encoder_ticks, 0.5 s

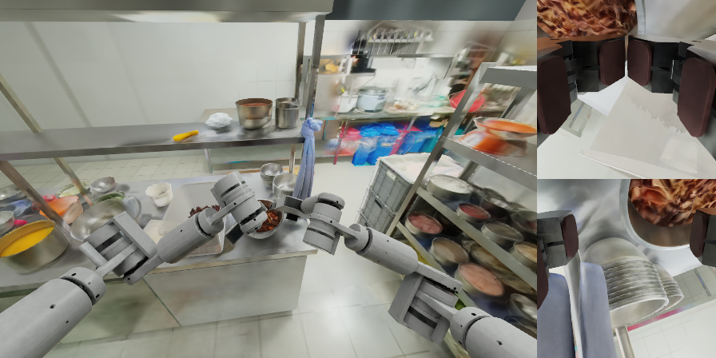R joints 146 -92 26 90 17 -88 81, 685 -66 128, 65 20 -74, 10 93 35, 101. L joints 16 98 144 82 -15 -117 -101, 623 131 126, 65 21 -73, -62 71 -34, 15. Torso joints 351. Base. Camera 54 -1 769, 82 1 -58, 0 -100 -1
3704,997,2341,3072,2238,1048,2974,101,2233,3163,3691,2978,1874,719,898,15,351,0,0,2048

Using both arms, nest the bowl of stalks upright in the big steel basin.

3704,997,2342,3074,2238,1050,2974,61,2233,3163,3691,2978,1874,722,898,40,351,0,0,2048
